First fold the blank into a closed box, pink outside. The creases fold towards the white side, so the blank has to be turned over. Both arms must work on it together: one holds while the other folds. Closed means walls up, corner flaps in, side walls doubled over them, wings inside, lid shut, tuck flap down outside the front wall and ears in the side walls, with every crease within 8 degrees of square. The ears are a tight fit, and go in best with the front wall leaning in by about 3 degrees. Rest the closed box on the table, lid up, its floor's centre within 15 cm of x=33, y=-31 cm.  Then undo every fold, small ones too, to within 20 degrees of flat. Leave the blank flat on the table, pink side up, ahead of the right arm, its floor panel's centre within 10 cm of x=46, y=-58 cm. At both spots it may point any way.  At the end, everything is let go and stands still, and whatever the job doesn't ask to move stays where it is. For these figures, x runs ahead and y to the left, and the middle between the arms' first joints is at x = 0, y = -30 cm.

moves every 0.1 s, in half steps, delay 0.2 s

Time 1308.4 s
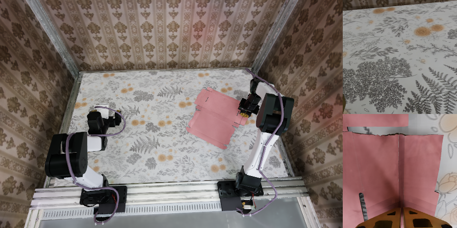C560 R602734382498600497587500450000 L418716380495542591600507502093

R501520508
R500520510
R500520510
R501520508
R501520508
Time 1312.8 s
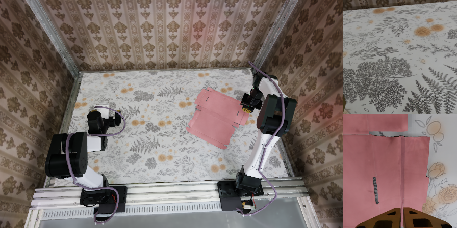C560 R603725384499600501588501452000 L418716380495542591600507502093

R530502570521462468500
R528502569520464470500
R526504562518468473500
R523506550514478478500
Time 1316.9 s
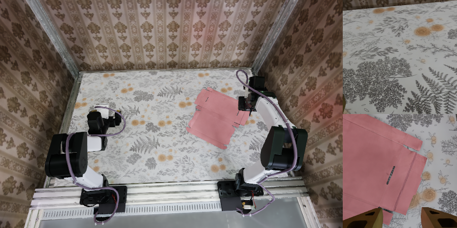C560 R594704376518587546598486488034 L418716380495542591600507502093

R455446461529500512509
R459446459529500512506
R460448457527502511509
R460448457527502511506
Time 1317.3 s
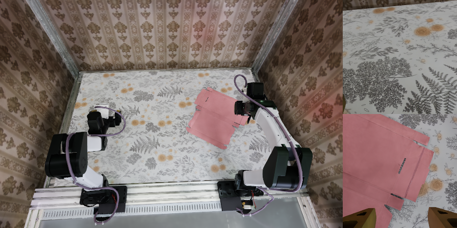C560 R588700370515584553599489489044 L418716380495542591600507502093

R461452455524502511509
R465456451523504510507
R468458446521506508510
R469462441518506509506
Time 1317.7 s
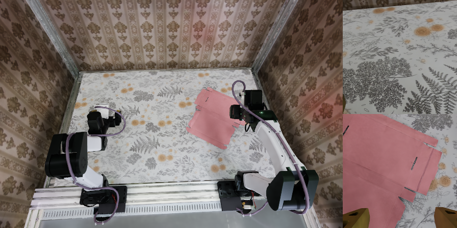C560 R580693363511577563599493492057 L418716380495542591600507502093

R473466439518508509509
R475468441517508508506
R478472443515508506509
R486474449512510507506
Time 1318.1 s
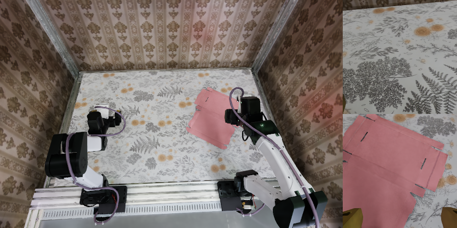C560 R573688355507570571600495494069 L418716380495542591600507502093

R494480455512512507500
R504488468508512506500
R506490472506512505507
R505490476506510505507
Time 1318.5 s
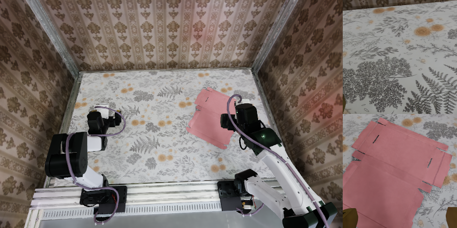C560 R569685349506566575600497495074 L418716380495542591600507502093

R501488476508508506500
R501486476510508507500
R504486475508508506500
R504488475507508508500
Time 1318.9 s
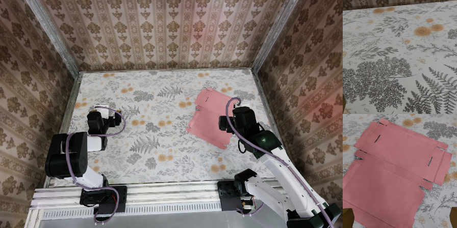C560 R567684347506565576600497494081 L418716380495542591600507502093

R506488479505508506500
R508490483505510506506
R510490487505508506506
R510490490505508506500
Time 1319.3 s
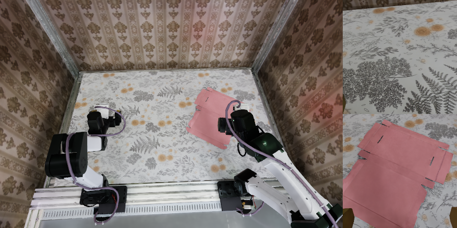C560 R566684345506564577600497495083 L418716380495542591600507502093

R512488491505508506500
R512490491505508506500
R512490491505506506500
R508490493505506504506
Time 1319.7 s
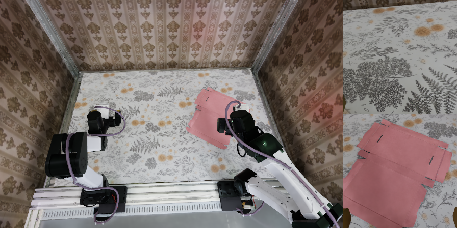C560 R566684345507564577600498493086 L418716380495542591600507502093

R505496496503504502506
hold
hold
hold
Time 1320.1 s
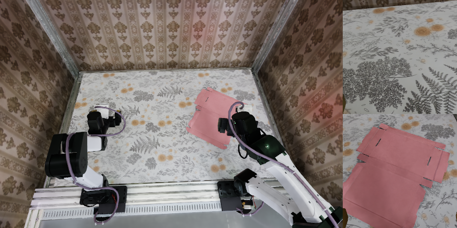C560 R567682344507562578600500491092 L418716380495542591600507502093

hold
hold
hold
hold
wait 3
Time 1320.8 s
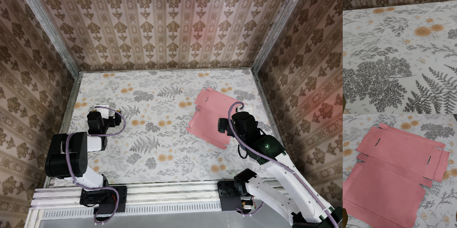C560 R568683344507562578600500490092 L418716380495542591600507502093

hold
hold
hold
hold
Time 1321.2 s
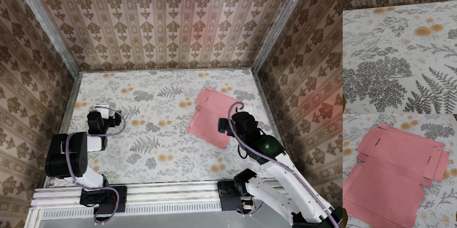C560 R568683344507562578600500490092 L418716380495542591600507502093

hold
hold
hold
hold
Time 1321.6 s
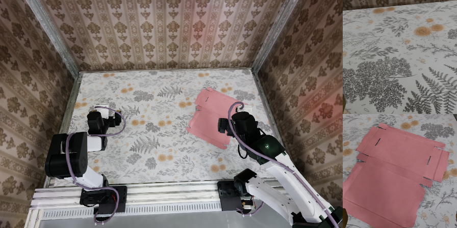C560 R568683344507562578600500490092 L418716380495542591600507502093

hold
hold
hold
hold
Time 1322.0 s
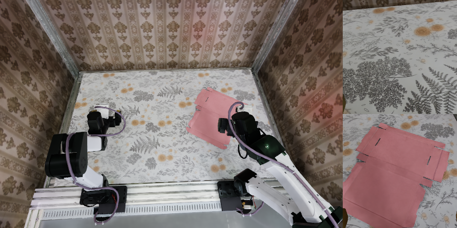C560 R568683344507562578600500490092 L418716380495542591600507502093

done
